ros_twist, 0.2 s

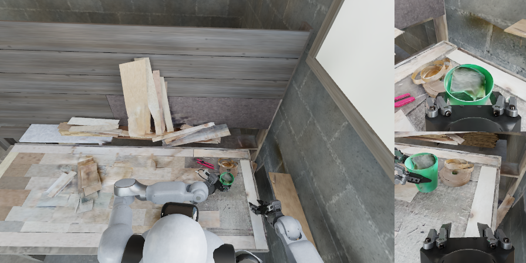R 372 -358 109, 66 24 -71, 33 -94 0, 51. L 486 -204 110, 57 -56 -60, -70 -72 2, 75. Camera -107 -40 1199, 67 3 -74, 8 -100 3

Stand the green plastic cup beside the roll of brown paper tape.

right_twist: {linear: {x: 0.000, y: 0.000, z: 0.000}, angular: {x: 0.00, y: 0.00, z: 0.00}}
right_gripper: {position: 0.052}
left_twist: {linear: {x: 0.010, y: -0.119, z: -0.142}, angular: {x: -0.01, y: 0.02, z: -0.11}}
left_gripper: {position: 0.058}
